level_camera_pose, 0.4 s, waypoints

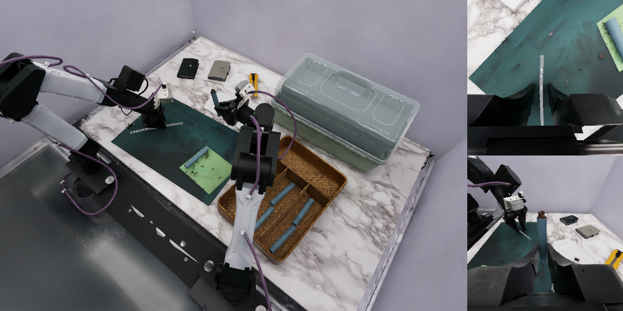R -48 693 619, -81 -12 58, 58 -2 81, 17. L -263 797 636, 69 71 15, 23 -2 -97, 28. Camera 831, 0 85 52, 100 0 0
R488673405419488558558498581017 L434699409569571515523498403028

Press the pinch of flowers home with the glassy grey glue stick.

R488673405419488558558499581009 L434702409568572514522499403028
